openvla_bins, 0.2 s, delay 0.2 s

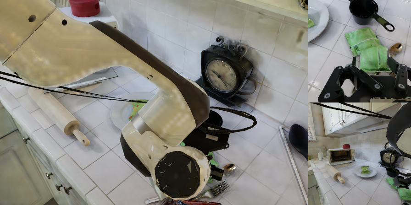R 117 168 719, 24 17 96, 93 26 -28, 77. Camera 659, 0 -74 -67

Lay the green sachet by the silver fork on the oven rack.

129 130 133 128 128 128 226
